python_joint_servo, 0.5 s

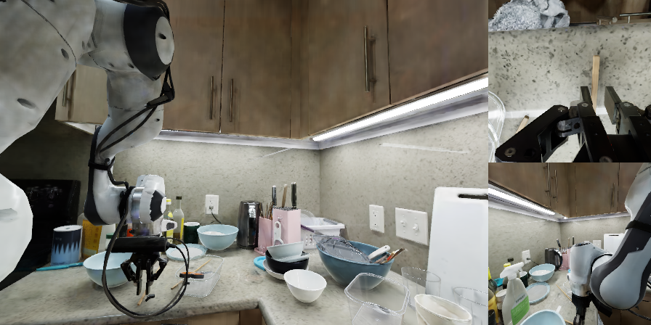R joints 4 19 19 -136 -15 156 6, 457 216 25, 0 1 -100, -51 86 0, 21. Camera -23 -292 374, 93 37 8, 37 -93 3
arm.servo_j([0.072, 0.336, 0.336, -2.380, -0.253, 2.716, 0.096])
arm.gripper.move(0.021)

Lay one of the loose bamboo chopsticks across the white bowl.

arm.servo_j([0.083, 0.353, 0.323, -2.380, -0.267, 2.732, 0.107])
